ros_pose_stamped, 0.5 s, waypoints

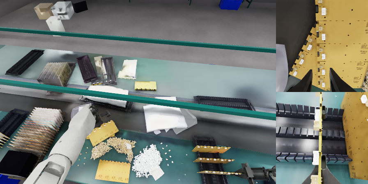R 313 -475 68, 10 77 -63, 99 -5 10, 2. L 621 349 74, 10 2 -99, -83 -55 -9, 26. Base. Camera 158 60 965, 66 0 -76, 0 -100 0
right_pose: {position: {x: 0.3127, y: -0.4747, z: 0.0681}, orientation: {x: -0.639, y: -0.637, z: -0.340, w: 0.263}}
right_gripper: {position: 0.0023}
left_pose: {position: {x: 0.6210, y: 0.3492, z: 0.0737}, orientation: {x: -0.879, y: 0.474, z: -0.039, w: 0.033}}
left_gripper: {position: 0.0258}
base: {forward: 0.0000, left: 0.0000, turn_left: 0.000}

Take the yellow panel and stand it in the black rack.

right_pose: {position: {x: 0.3138, y: -0.4741, z: 0.0623}, orientation: {x: -0.652, y: -0.632, z: -0.328, w: 0.261}}
right_gripper: {position: 0.0000}
left_pose: {position: {x: 0.6214, y: 0.3499, z: 0.0738}, orientation: {x: -0.879, y: 0.474, z: -0.039, w: 0.033}}
left_gripper: {position: 0.0271}
base: {forward: -0.0001, left: 0.0000, turn_left: 0.001}
